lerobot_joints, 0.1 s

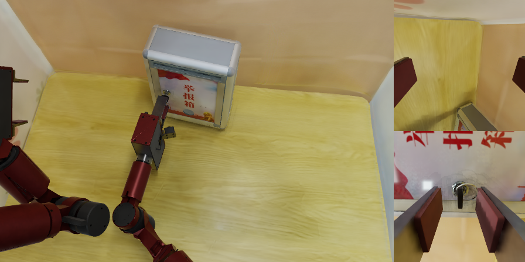R joints 122 -130 -122 -26 69 -58 18, 525 110 143, 100 -9 1, 1 -1 -100, 32. L joints -116 -115 85 -139 32 123 -65, 462 441 185, 56 4 -83, 83 4 56, 92. Camera 82 -43 919, 44 6 -89, 14 -99 0
{"right_j1.pos": 121.8, "right_j2.pos": -129.7, "right_j3.pos": -122.2, "right_j4.pos": -25.9, "right_j5.pos": 69.2, "right_j6.pos": -58.2, "right_j7.pos": 17.7, "right_grip.pos": 35, "left_j1.pos": -116.4, "left_j2.pos": -115.1, "left_j3.pos": 85.5, "left_j4.pos": -138.7, "left_j5.pos": 32.0, "left_j6.pos": 123.4, "left_j7.pos": -64.9, "left_grip.pos": 100}

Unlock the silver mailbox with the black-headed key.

{"right_j1.pos": 122.1, "right_j2.pos": -129.5, "right_j3.pos": -122.1, "right_j4.pos": -25.9, "right_j5.pos": 69.4, "right_j6.pos": -57.7, "right_j7.pos": 17.8, "right_grip.pos": 35, "left_j1.pos": -116.7, "left_j2.pos": -115.0, "left_j3.pos": 85.5, "left_j4.pos": -138.4, "left_j5.pos": 32.0, "left_j6.pos": 123.6, "left_j7.pos": -65.0, "left_grip.pos": 100}
